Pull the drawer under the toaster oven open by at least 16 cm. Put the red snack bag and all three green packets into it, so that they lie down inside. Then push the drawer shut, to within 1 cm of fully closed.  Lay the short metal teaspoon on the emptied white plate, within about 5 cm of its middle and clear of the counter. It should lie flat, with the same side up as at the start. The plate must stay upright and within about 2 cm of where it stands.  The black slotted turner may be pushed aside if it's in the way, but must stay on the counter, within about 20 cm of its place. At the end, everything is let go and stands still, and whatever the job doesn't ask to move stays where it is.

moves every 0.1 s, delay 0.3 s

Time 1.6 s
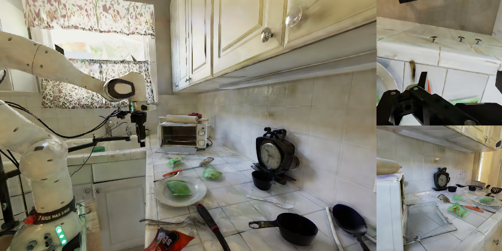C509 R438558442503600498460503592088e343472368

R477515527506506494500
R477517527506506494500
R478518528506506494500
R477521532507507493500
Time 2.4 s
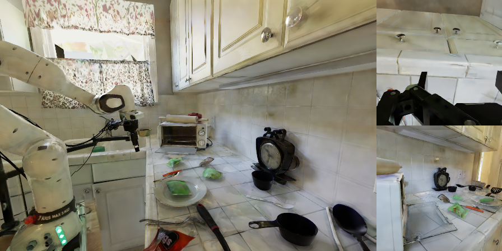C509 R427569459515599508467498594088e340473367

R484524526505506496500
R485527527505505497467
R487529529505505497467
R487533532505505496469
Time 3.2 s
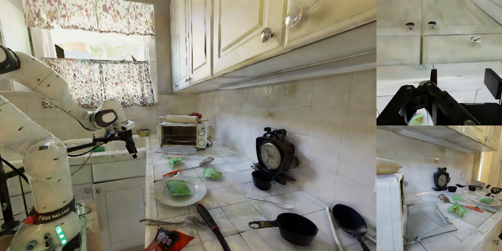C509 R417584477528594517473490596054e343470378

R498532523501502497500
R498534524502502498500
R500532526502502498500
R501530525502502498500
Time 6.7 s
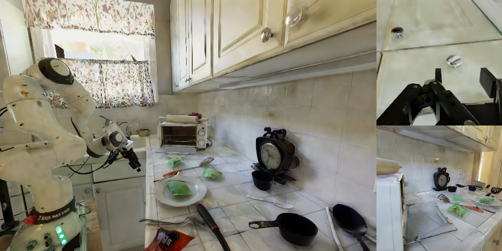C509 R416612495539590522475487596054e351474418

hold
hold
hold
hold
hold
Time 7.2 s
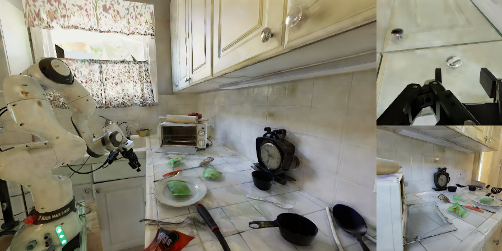C509 R416612496538590522475486596054e351473418

hold
R503504501
R505508502
R512520506
R516528510
R516525511
R518525511501499497500
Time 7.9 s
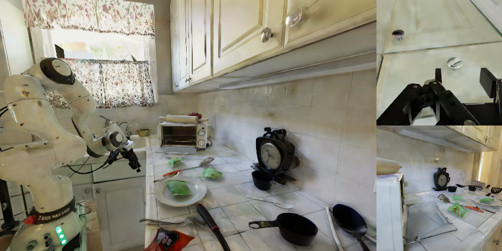C509 R416614495537590521476487596054e353474420

R516525511501498497500
R514526511501498497500
R512521509501498497500
R510519509501499497500
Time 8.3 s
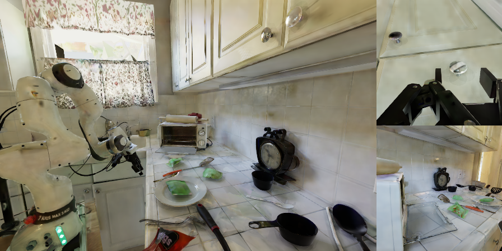C509 R420620497536591521477486596054e357477427

R508517509501499497500
R507517509502499498500
R507517509502499498500
R506514507
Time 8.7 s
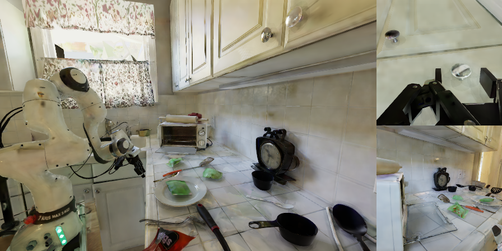C509 R423624498536591521476487596054e358481433

R505514507
R504514507
R504515508
R504514507
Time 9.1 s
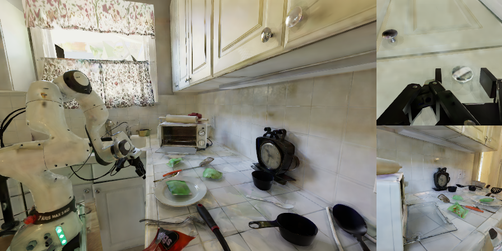C509 R424627499537591521476488596054e359483436

R504511507
R502509506
R501508506
R500507506
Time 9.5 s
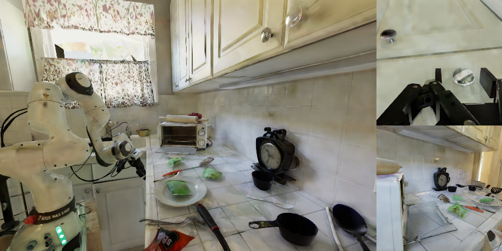C509 R425629499537591521475488596054e359484438

R501507506502500499460
R501507504502500499460
R502505503501500499460
R501503502501500499460
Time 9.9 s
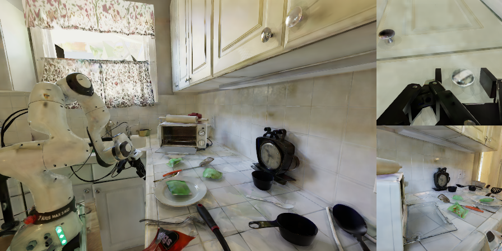C509 R425629500537590522475487596046e359485439

R501501501500500500469
R501501501500500500468
R501501501500500500468
hold
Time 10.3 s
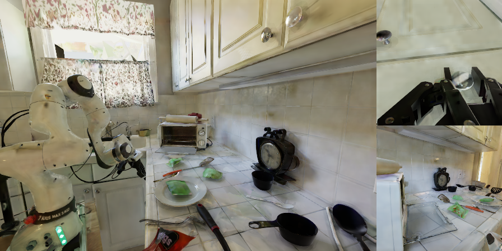C509 R425630501538590523475486596032e358486440

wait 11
R495501499
R489501498
R474501494500500502490
R459501490501500503490
R452501488501500503490
R441501485501499505490
R434501483501499506490
R429501482501499508490
R439501485500499507490
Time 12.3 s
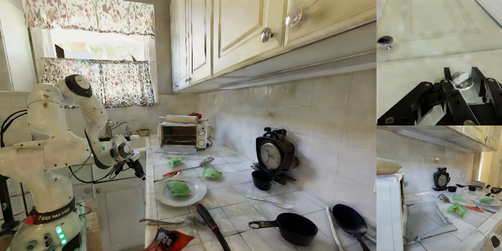C509 R418630499537590523475485596032e354485438

R437501484500499507490
R436501484500499508490
R432501483500498508490
R441501485499498507490
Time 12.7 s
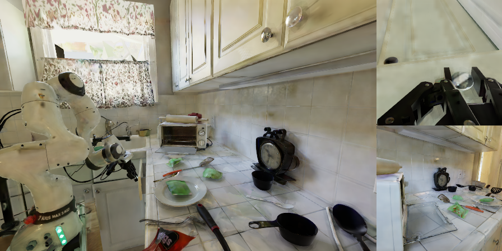C509 R407630496534591524475484596032e349483434

R438501484499498507490
R436501484499498507490
R433501483499498507490
R440501485499498507490
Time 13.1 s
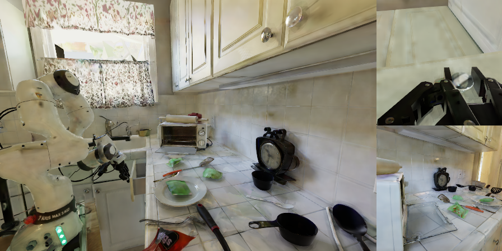C509 R396630493530592525476482595032e346481429

R442501485498498507490
R447500487498498506490
R452500488498498506490
R455500489498498505490
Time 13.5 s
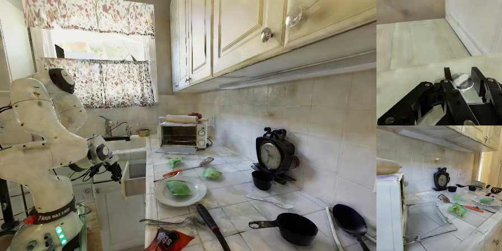C509 R383630490525593527476479595032e343479424

R459500490498498505490
R462500491498498504490
R467500492498499504490
R469500492498499504490
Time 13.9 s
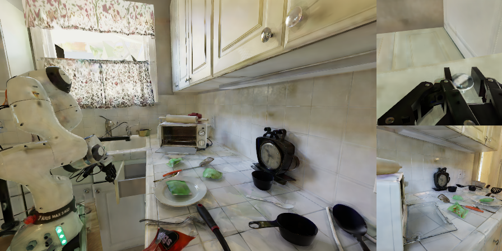C509 R377630488523593527476479595032e342478422

R470500493497499504490
R469500493497499504490
R468500492497499504490
R469500493498499504490
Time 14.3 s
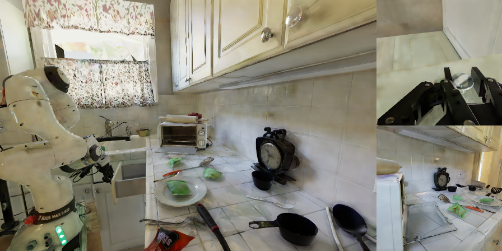C509 R374630487522594527476478595032e341478420

R472500493498499503490
R475500494498499503490
R477500495498499503490
R478500495498499503490
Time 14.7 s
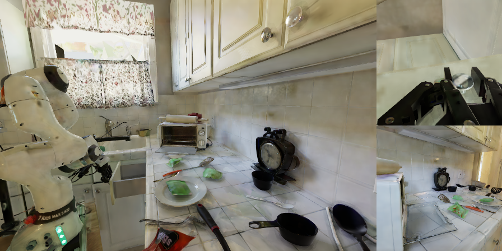C509 R371630487521594527476478595032e341478419

R479500495498499503490
R479500495498499503490
R479500495498499503490
R479500495498499503490
R485500497498499503520
R492500499498499503520
R490494496497499503520
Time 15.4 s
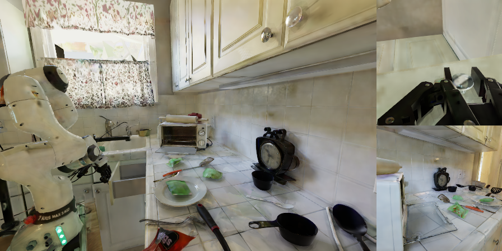C509 R371630487521594527476478594032e341478419

R490488493497499504513
R489477486496499504500
R486469479496499505500
R484466476495498506500
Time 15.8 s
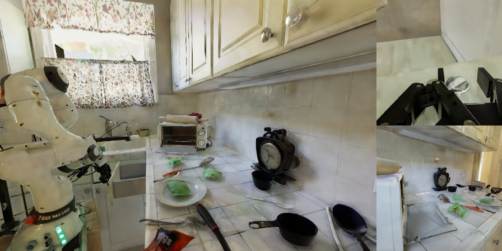C509 R370630489520594528476477594052e341477417

R481469475495498508500e533473443
R484477467492498509500e534477446
R489483461490498509500e531482448
R493480456488498509500e525486436
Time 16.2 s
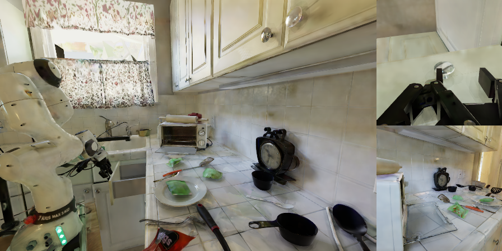C509 R369618491521593531475474593052e343472406

R496475453486497509500e516493424
R511465455485497507500e506500417
R526455459485497505500e495508416
R534460467486497503500
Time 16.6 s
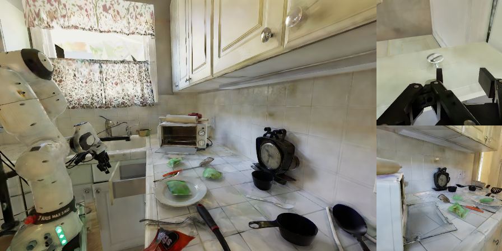C509 R368607488515595529477475594052e346469387

R537472473487497502500
R537488475486497502500
R527504475486497503500
R530508476485497503500
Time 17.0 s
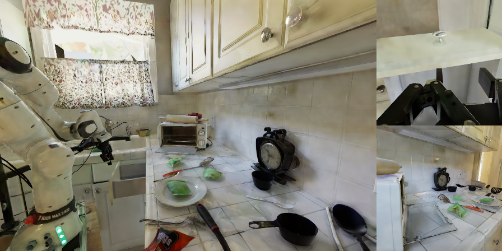C509 R377591487515595525477478595052e346470374

R531508478484497504500
R536505479484497504500
R528509479485497505500
R528510477485497505500
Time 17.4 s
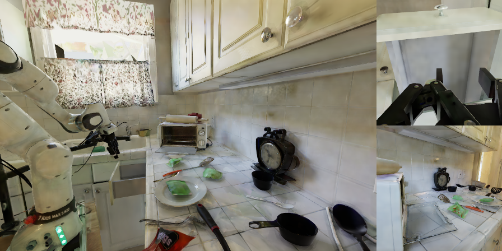C509 R388584487518596522477482596052e344471371

R528512474485497505500
R532511472484497505500
R524515473485497506500
R525516469485493507537
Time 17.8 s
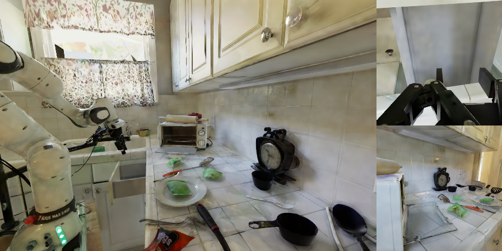C509 R400578487521596518477487596052e343470374

R525518466485489507537
R524519464486488508534
R526520460486483508524
R525521457486479509515
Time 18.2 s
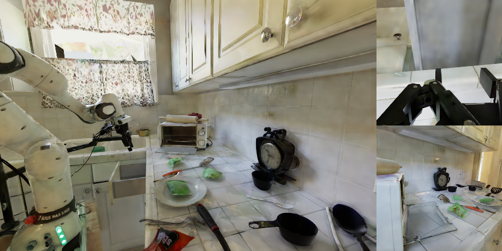C509 R413572484524596514473493596069e344470375

R517523460487480509505
R516524456487479509500
R516524453487477509500
R512525453487478509500
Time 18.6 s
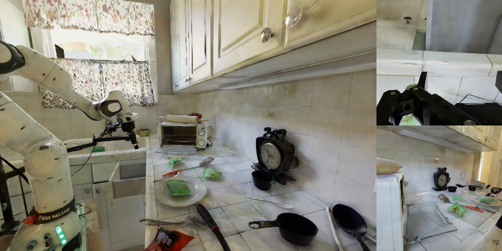C509 R424570478523597513459497591088e346469374

R512526449488478509500
R512527447488477509500
R509528447489478509500
R509529445489477509500
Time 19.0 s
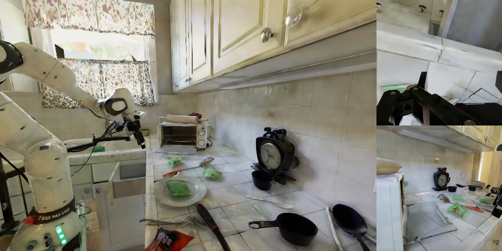C509 R434568470521597513444501583088e348469372

R509530444489476509500
R506530446489477510500
R506530446489477510500
R506530446489476510500
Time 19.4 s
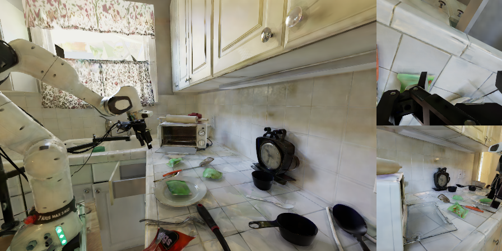C509 R442567461519597513431504573088e350469370

R504529450490477510500
R505528451490476511500
R506528451490475511500
R505528454490476511500
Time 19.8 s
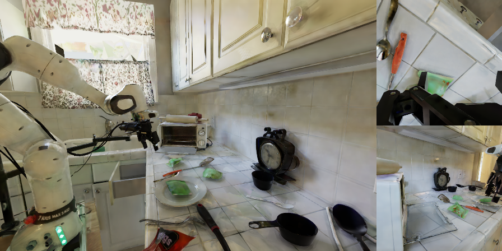C509 R452566448518598511418508557088e351469368

R507528455491476511500
R508529455491475512500
R507531458490476512500
R508532458490476513500
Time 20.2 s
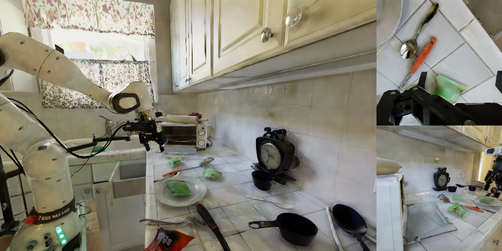C509 R460565436517598511409511540088e353469366

R509532459490475513500
R508532461491476513500
R509532461491475513500
R510531460491475513500
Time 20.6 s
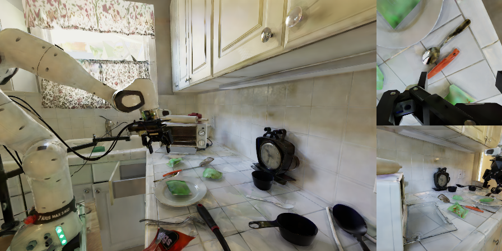C509 R469564425515598509403513522088e356469366

R508531463491476513500
R509531462491475513500
R509531463491475513500
R508532465492475513500
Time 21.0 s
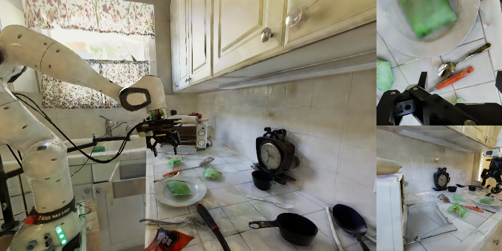C509 R476563415513599508401513506088e360468367

R500533477493481513500
R497533481493483513500
R494532485494484513500
R494532486494484513500
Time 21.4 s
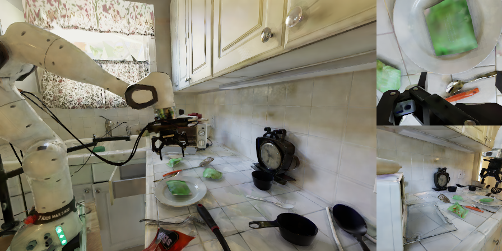C509 R484562404512599506401513488088e365467368

R493532487494485512500
R491532490495486512500
R488532493495488513500
R485532496496490513500
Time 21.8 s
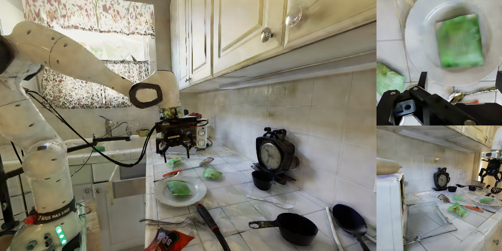C509 R489562399511599504403512479088e369466370

R484532497496490513500
R484532497496490512500
R485532496496490512500
R485533496496490513500
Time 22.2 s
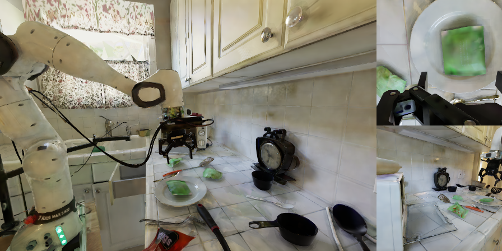C509 R491562396511599503404511474088e371466371

R483533498496491513500
R482533500497492513500
R480533503497493512500
R479533504497493512500
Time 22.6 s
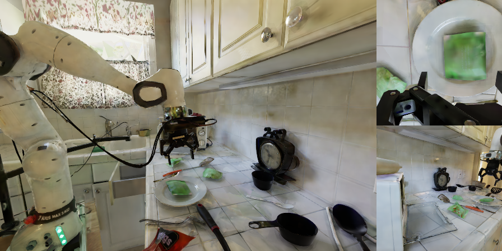C509 R493562394511599502405511470088e372466372

R479532504498493512500
R479532504498494512500
R482529504498495510500
R488522504499497507500
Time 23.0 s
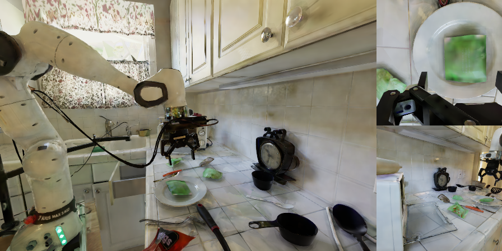C509 R492563394509600501405509469088e373466372

R492512504501498504500
R496504503
R498498501
R499496500
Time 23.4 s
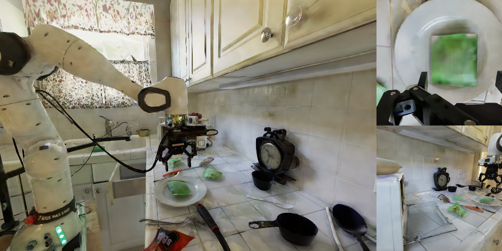C509 R488571395500600498407499464088e377466374

R499495500
R499495501
R499496501
R499497501
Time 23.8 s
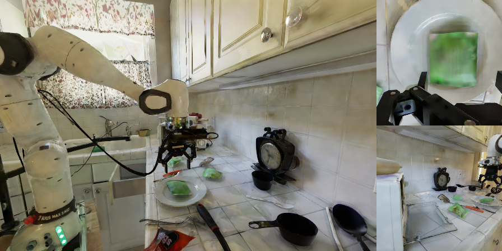C509 R488571395499600500407499464088e377466375

R498499500
hold
hold
R499502500
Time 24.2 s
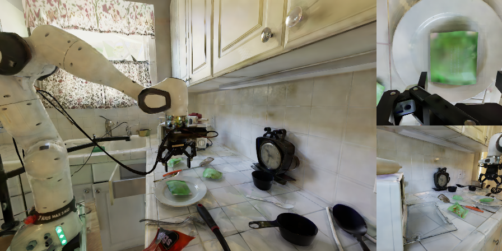C509 R488570395500600501407500464088e377466374

hold
hold
hold
hold
hold
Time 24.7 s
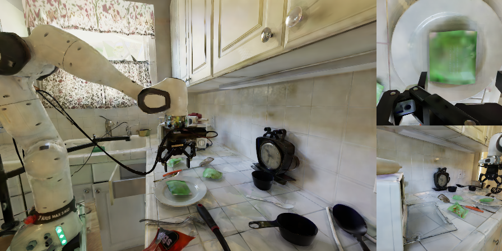C509 R487570395499600501407500464088e376466374

R501503500502501500500
R500507500504501500500
R499517500510500500500
R499526500516500500500
R500533498520499500500
R502536498521499500500
R504536499514499499500
R506536500507499499500
